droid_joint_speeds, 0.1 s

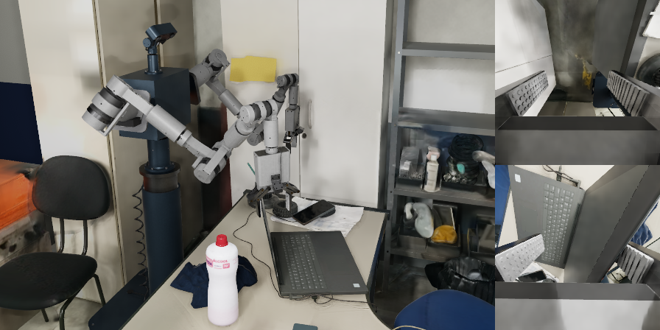R joints -33 98 144 -89 -31 131 16, 541 -358 227, 2 10 -100, -78 -62 -7, 81. L joints 43 91 -98 -108 -23 151 -28, 371 443 150, -2 2 -100, 0 -100 -2, 81. Camera 943 -1673 877, -32 88 -34, 94 35 0

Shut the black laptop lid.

[0.21, -0.17, -0.08, 0.77, 0.53, -0.56, 0.44, 0.00, 0.00, 0.00, 0.00, 0.00, 0.00, 0.00, 0.00, 0.00]
